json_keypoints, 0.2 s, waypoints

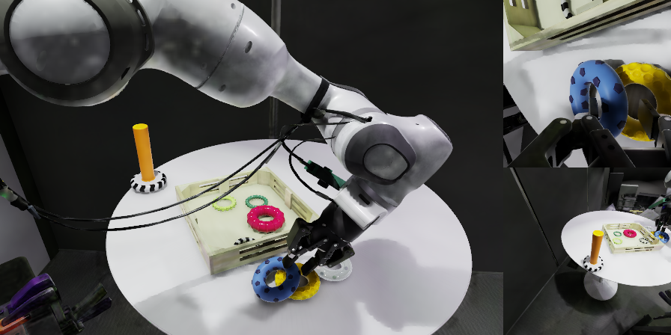R 573 -194 51, -42 40 -82, 68 -45 -57, 45. Camera 183 -484 522, 60 64 -47, 73 -68 0
{"arm": {"points": [623.3, -242.0, 149.3, 550.7, -179.6, 70.0, 595.0, -208.8, 33.0]}}

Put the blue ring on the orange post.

{"arm": {"points": [615.9, -242.9, 139.6, 541.9, -180.1, 61.9, 585.4, -209.2, 23.9]}}
